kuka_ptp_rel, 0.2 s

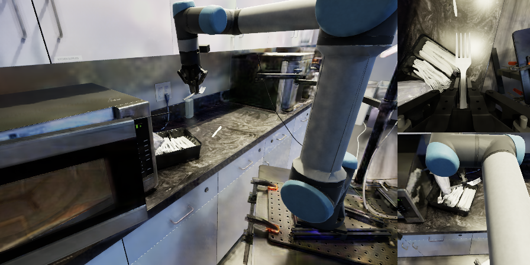R joints -210 -89 90 -94 -101 73, 484 -179 331, -4 -19 -98, -98 22 0, 9. Camera 223 598 508, 27 -87 -41, -96 -30 -1

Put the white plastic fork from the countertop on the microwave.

PTP_REL {A1 5.43, A2 3.75, A3 -7.92, A4 5.37, A5 -0.37, A6 6.88}
GRIP(0.0)
